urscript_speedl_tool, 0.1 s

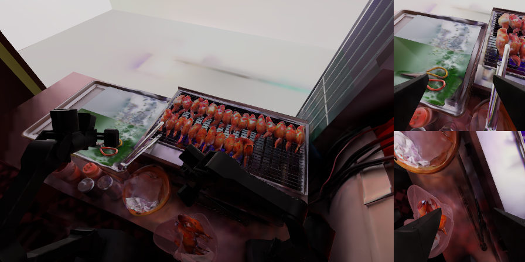R 6 636 256, -22 95 21, 69 0 72, 66. L -360 530 418, 5 64 76, 100 1 -7, 86. Camera 914, 0 78 63, 100 0 0

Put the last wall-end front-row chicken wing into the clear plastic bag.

speedl(in_tool([0.114, 0.363, 0.035, -0.44, -0.01, 1.28]), a=5) # right
rq_move(59) # right
speedl(in_tool([0.000, 0.000, 0.000, 0.00, 0.00, 0.00]), a=5) # left
rq_move(0) # left
